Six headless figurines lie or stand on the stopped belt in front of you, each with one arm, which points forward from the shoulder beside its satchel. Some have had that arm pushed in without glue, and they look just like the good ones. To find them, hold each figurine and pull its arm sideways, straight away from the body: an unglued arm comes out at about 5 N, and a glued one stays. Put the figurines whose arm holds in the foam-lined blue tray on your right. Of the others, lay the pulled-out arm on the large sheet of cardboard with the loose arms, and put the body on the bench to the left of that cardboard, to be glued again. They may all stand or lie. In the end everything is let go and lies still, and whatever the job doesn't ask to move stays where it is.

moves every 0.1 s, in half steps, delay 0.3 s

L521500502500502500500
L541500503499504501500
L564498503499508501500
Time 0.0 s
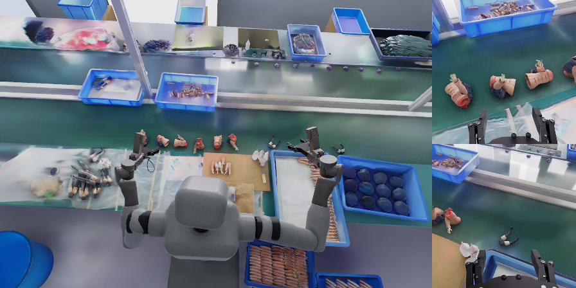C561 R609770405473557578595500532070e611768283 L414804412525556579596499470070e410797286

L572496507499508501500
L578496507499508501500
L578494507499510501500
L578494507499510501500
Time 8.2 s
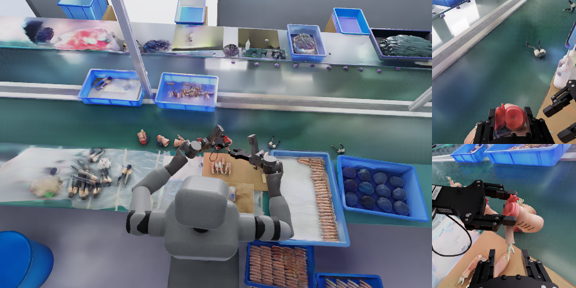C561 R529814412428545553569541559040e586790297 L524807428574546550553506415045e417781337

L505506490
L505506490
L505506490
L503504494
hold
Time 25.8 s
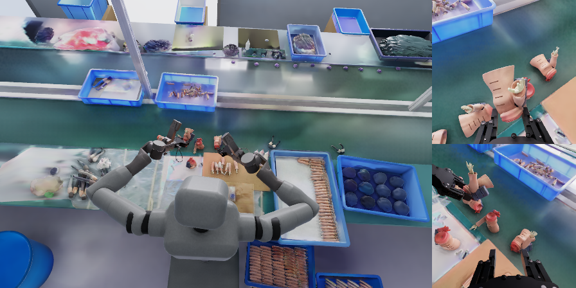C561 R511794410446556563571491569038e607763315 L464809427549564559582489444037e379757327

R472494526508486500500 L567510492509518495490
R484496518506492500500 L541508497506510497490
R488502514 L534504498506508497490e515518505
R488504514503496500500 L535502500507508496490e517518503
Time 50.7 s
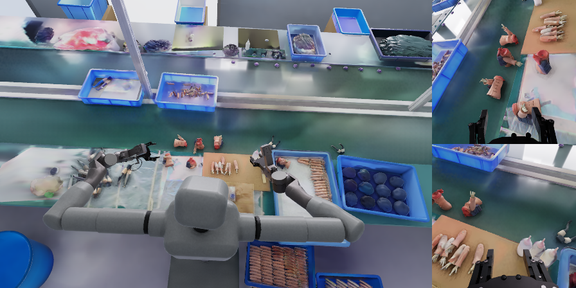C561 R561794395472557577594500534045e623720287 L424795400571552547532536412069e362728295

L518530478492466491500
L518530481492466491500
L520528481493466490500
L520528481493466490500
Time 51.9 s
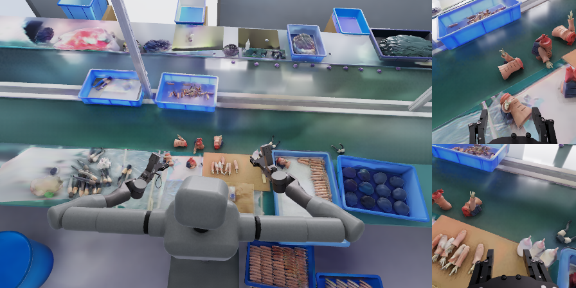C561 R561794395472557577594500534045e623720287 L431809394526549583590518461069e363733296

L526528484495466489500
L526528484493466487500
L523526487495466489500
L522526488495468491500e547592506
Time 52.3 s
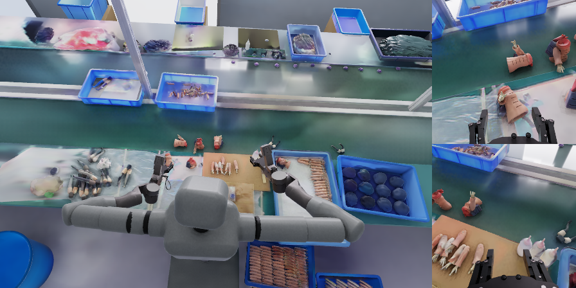C561 R561794395472557577594500534045e623720287 L433813392507551586598512485069e366747301

L519522491495472491500e545582496
L513518491496478493500
L510516493497482494500
L509514495497484494500
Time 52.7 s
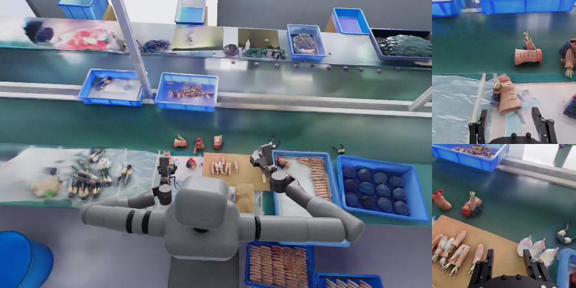C561 R561794395472557577594500534045e623720287 L437818389489554584599506509069e374764305

L506516492496482493500
L502514490496486496500e555562432
L502516490496488496500e551548446
L503514492499486496500
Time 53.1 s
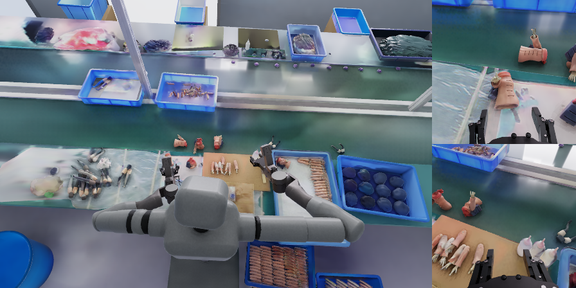C561 R561794395472557577594500534045e623720287 L439820389481555581598502521069e382777300

L503512494499490496500
L502508496
L499504499e507504490
L500504497e507504490
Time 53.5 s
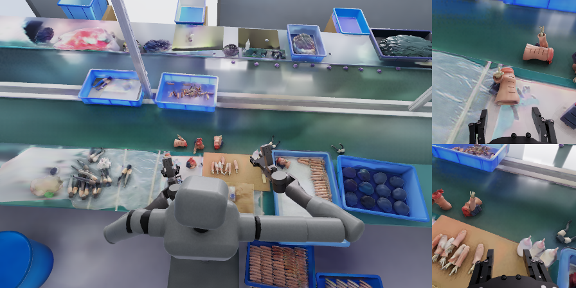C561 R561794395472557577594500534045e623720287 L439822387475556579596500530069e392787290

hold
hold
hold
L495516513500504500500
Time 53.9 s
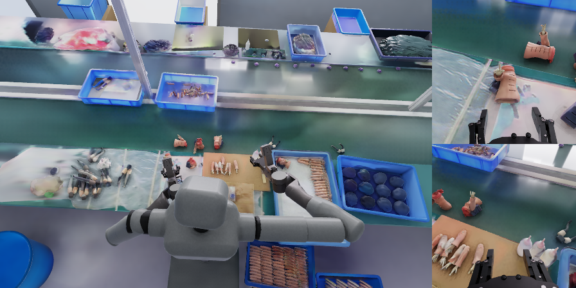C561 R561794395472557577594500534045e623720287 L439822387475557578595500530069e394788288

L491532525500508500500
R489500505501496499500 L482538533499506501500e507504488
R478502509503494497500 L482534539e519512488
R470502515507490499500 L483532532
R466502516507488499500 L486524529499500501500
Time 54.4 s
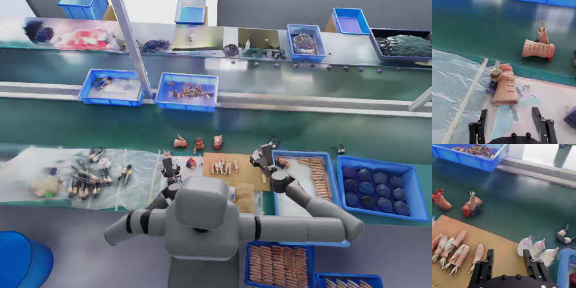C561 R560794395472557577594500535045e623721287 L439826390479557579596499526069e393788289

R464502517507488499500 L492514527
R460500518510488499500 L494510522e520512492
R460500521510486499500 L497506511501500499460e523512484
R458500520507486499500 L497504500500498500460
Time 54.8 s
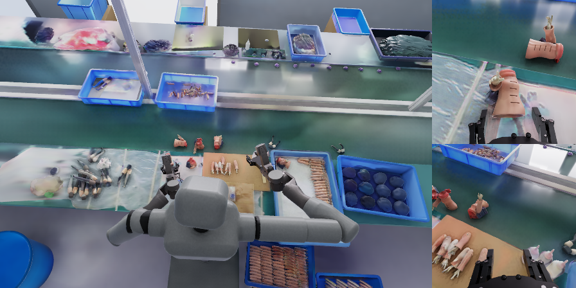C561 R554795398466554577590495543045e623732287 L436833397479558579597500526069e396790288

R460500521507488499500 L497504497500500500460
R458500520510486499500 L500502500500500500460
R458502520510486499500 L499502499500500500460
R461504520507488499500 L499502499499500501460e515506486
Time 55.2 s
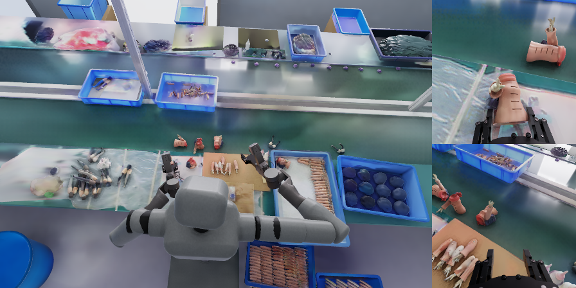C561 R546795401460551577586491551045e621744289 L436833399479557579597500526051e398791287

R458502520507488499500 L499482493e515506481
R460500521509486497500 L500464489
R458500520509486497500 L513444496501506499490
R461502520509486497500 L525438504501514499490
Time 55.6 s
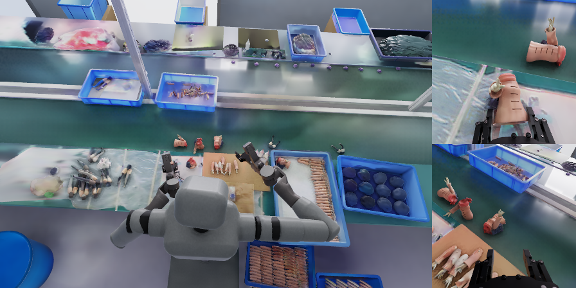C561 R537795405453546575579485559045e618755292 L436833398479558579597501526051e399792286

R460502518509486497494 L536442515503522500490e501502501
R460500521509486497494 L544446527504528502490e502502511
R458500520507486499495 L553458530503530500490
R458500520507486499500 L556462533503532500490
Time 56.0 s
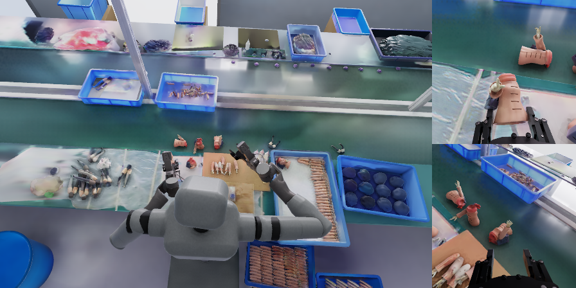C561 R530796408447543573573480565045e615761297 L439824398485558580598500519051e399791286

R458500520509486497500 L557468534503534500490
R458500520510486499500e472530526 L558472536503534500490
R458500520510486499500e472528526 L558478536501534501490
R460500521509488497500 L558478536501534501490
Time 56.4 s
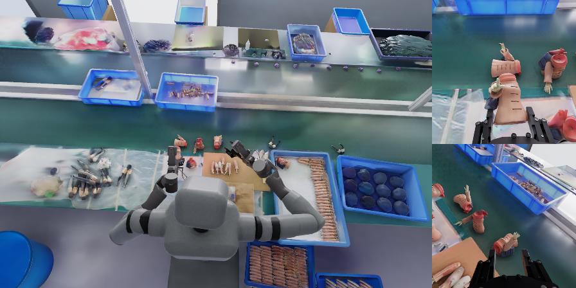C561 R522796412440540569565474571040e611766302 L451817403503558581600500496051e397791291

R460500521509486497500 L557480534503534500490
R458500520509486497500 L557480534503534500490
R460502521509488497500 L555484536503536503490
R458502520507488499500 L557484537503534503490
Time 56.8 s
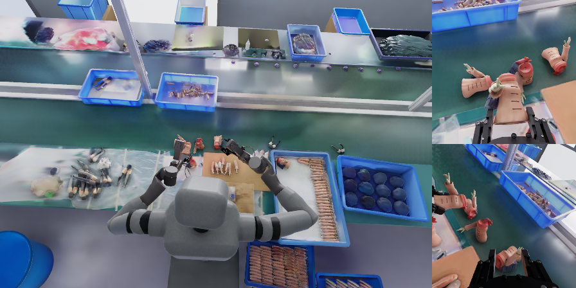C561 R514796416434537566557468575040e606770308 L464814409524558578596499471051e394788301

R460504521506488497500 L557488537503534503490e507482560
R464504520506490497500 L555490536501534501490
R477500513503494500500 L533492524500520500490
R483504511 L526496522501516501490
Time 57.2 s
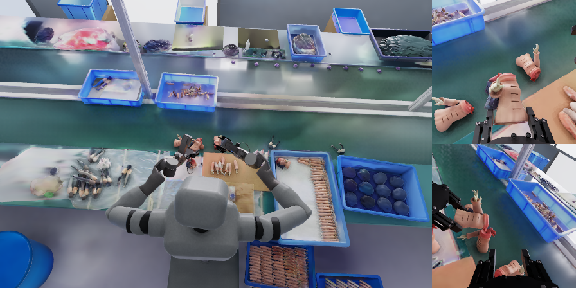C561 R506797420429535561549462578040e601772314 L476812415543557570585499448051e392783312

R484504512501498499500 L535500517501518501490
R481504509 L531502518503516500490
R486502508 L528500515503514500490
R487504507 L519502512501512501490
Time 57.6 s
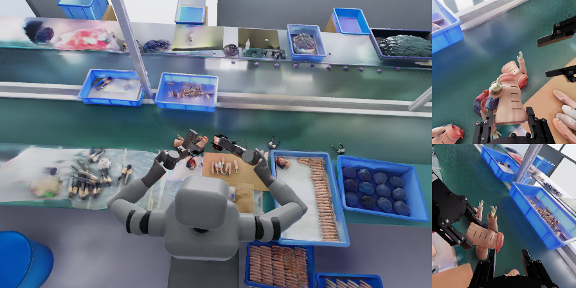C561 R501798423427534559546460580040e597774318 L485812420554558561575500433051e393780321

R490504507 L518498510500510500490
R491504505 L514500509500508500490
R493502504 L515500508501506499490
R493502504 L515500508501506501490
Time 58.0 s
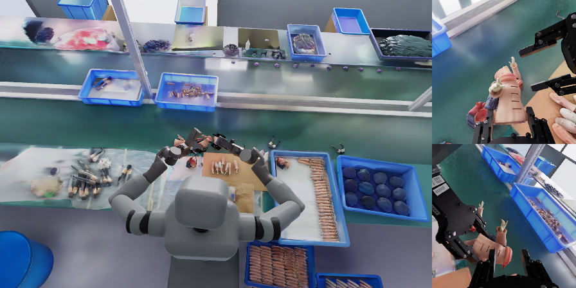C561 R499798424427534559545460580040e596774320 L488813422559558556569500428051e394778325

R491502505 L515500505501508501490
R493502504 L513498505500506500490
R496500501 L506498503
L504496502
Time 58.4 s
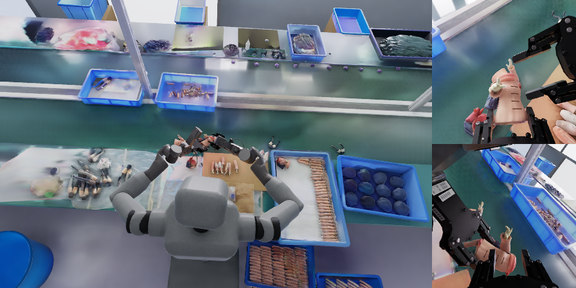C561 R498799425427534559545460580040e594775321 L491813423562558554566500425051e395777327

L504496499
L504498499
L504498499
L503498500
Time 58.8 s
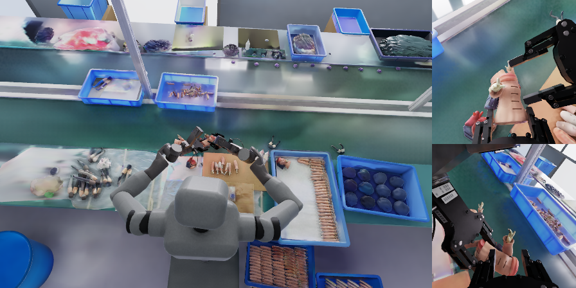C561 R497799425427534559545460580040e594775321 L492813424562558553565500424051e396777328

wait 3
R487508512500498503500
R474516522498496504500
R470518523496494504500
R472514523496496504500
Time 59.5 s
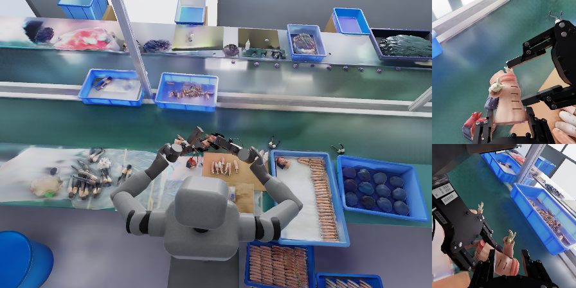C561 R497799426427534559545460580040e593775322 L492813424563558553564500423051e396777329

R484508515
R487506509499498501500
R487506509
R490504507499498501460
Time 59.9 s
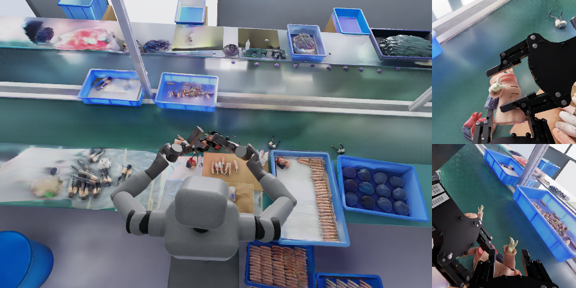C561 R492802430424533556544463582040e588776326 L492813424563558553564500423051e396777329

R496502501499498501460
R500500500500500500474
R499500499500500500482
R499500499500500500482
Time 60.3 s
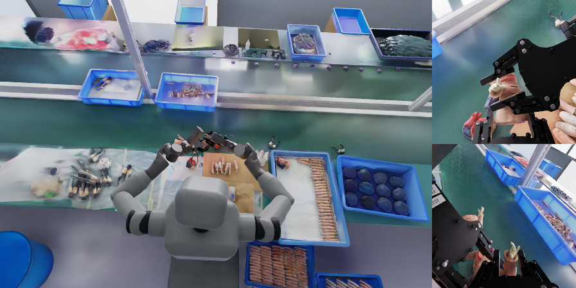C561 R490803432423533555543464582022e585777328 L492813423563558552564500423051e396777329

R499500499499500499482
R498500504
R495498510
R493498512
R494496514
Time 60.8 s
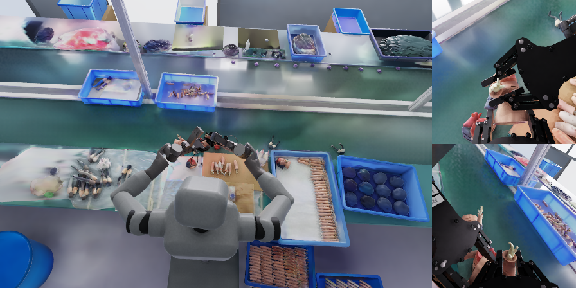C561 R490803432424533555543464582018e585776328 L492813423563558552564500423051e396777329

R497496514 L506500495
R498494516 L507500493
R497492517 L509500492
R498494518 L510500490
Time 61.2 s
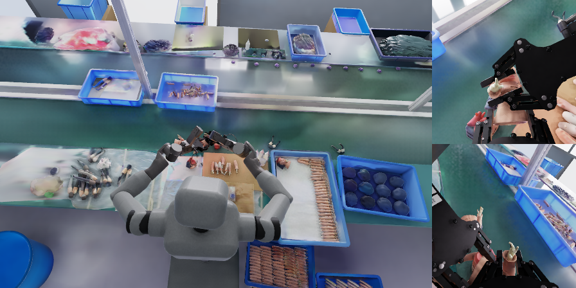C561 R488804433423534554543464583018e583776330 L491813425562558554565501424051e396777329

R501494516 L513502488
R504494513 L516502485
R507494510 L515502484
R507494510 L515502484497506497490
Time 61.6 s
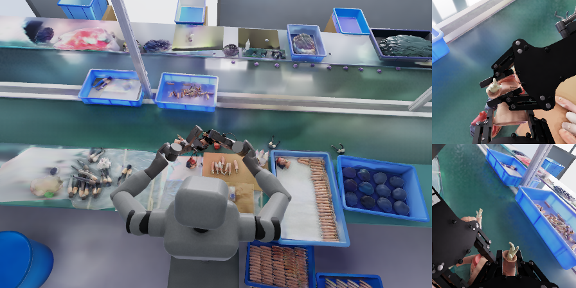C561 R487804435423534554542465583018e582776331 L490813426561558555566502425051e396777329

R507494510 L516502485497506497490
R507494510 L516504485
R507494510 L516504485
R507494510 L515504484
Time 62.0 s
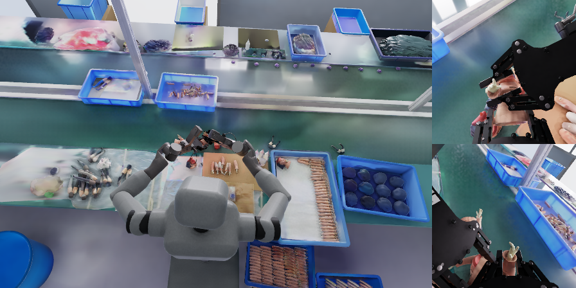C561 R487804435423534553542465583018e582776331 L490813426561557555566502425050e396776329

R507494510 L515504484
R507494510 L516504485
R507494510 L516504485
R507494510 L515504484
R505494509 L515504484
R510496502 L515504484
R513496493 L515504484
R513498488 L513504485499504499520
R513500485 L510504490499502499520
R507500490 L504504496497500500517
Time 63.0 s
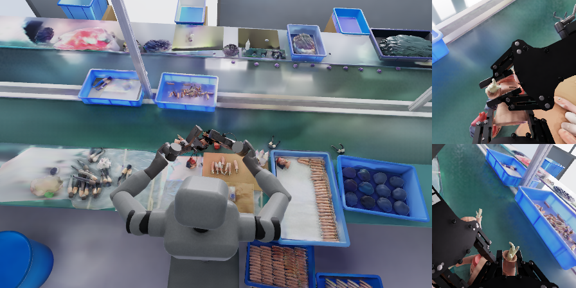C561 R488803434423534554543464583018e583776331 L491813425562557554565501424050e396776329

R506500497 L496502504
R518494510 L479486492
R530492521 L464470479
R549478514501506501490 L454462469
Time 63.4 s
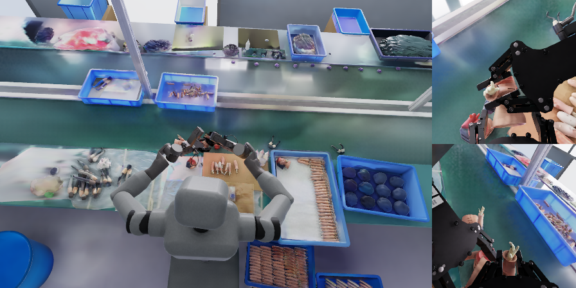C561 R489804432423534554543464583018e585776329 L493813423563557552564499423069e395776328

R558464500501512501490 L452462466
R560456485500512500490 L450460464
R554456479500512500490 L450460464
R556456478501512499490 L454462466
